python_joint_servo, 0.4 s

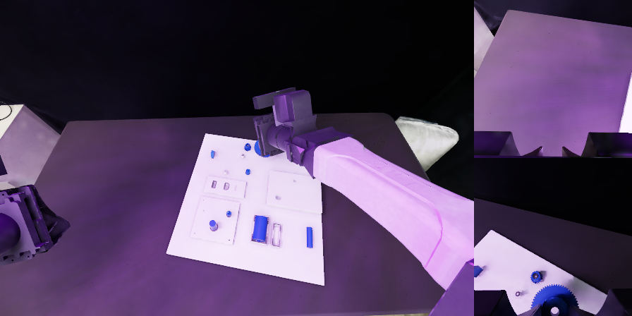R joints 14 121 91 -12 -1 0, 534 -114 84, 72 19 -66, 26 -97 0, 30. L joints 13 74 65 -40 3 3, 319 313 182, 65 9 -75, 14 -99 0, 24. Camera 210 -1 554, 52 -5 -85, -9 -100 0
right.servo_j([0.246, 2.106, 1.594, -0.216, -0.014, -0.007])
right.gripper.move(0.030)
left.servo_j([0.219, 1.289, 1.131, -0.696, 0.051, 0.056])
left.gripper.move(0.024)

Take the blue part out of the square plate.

right.servo_j([0.135, 2.014, 1.476, -0.164, -0.013, -0.004])
right.gripper.move(0.000)
left.gripper.move(0.025)
